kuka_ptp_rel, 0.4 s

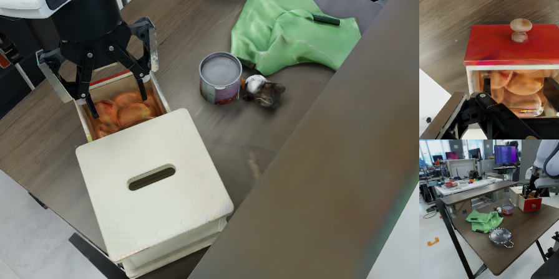R joints 1 40 -9 -119 -15 179 33, 638 -84 91, 30 -15 -94, 40 92 -1, 64. Camera 923 -218 562, -30 33 -89, 74 68 0

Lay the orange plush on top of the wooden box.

PTP_REL {A1 -0.31, A2 1.88, A3 0.17, A4 1.56, A5 0.12, A6 0.36, A7 -0.06}
GRIP(63.4)
